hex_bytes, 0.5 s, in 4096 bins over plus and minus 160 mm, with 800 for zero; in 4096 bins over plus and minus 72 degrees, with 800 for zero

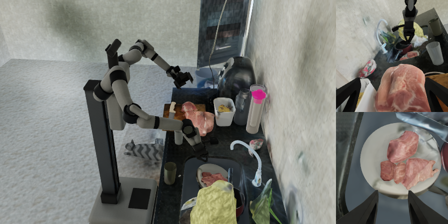R 202 1124 1196, 42 90 7, 16 0 -99, 38. L 119 962 1720, 24 2 -97, -86 46 -20, 79. Camera 1339, 0 56 83, 100 0 0

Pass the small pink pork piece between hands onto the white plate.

done
